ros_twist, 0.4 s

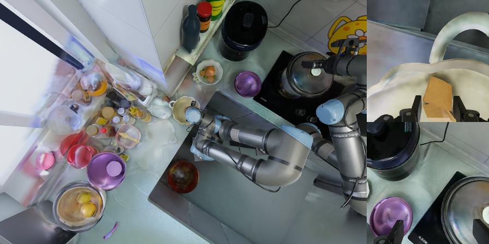R 378 -272 428, 48 0 -88, 0 -100 0, 88. L 265 287 33, 23 -3 -97, -90 37 -23, 44. Camera 79 353 1202, 10 -1 -100, -9 -100 0

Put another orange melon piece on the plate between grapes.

right_twist: {linear: {x: 0.000, y: 0.000, z: 0.000}, angular: {x: 0.00, y: 0.00, z: 0.00}}
right_gripper: {position: 0.088}
left_twist: {linear: {x: -0.001, y: -0.001, z: -0.001}, angular: {x: 0.00, y: 0.00, z: 0.03}}
left_gripper: {position: 0.034}
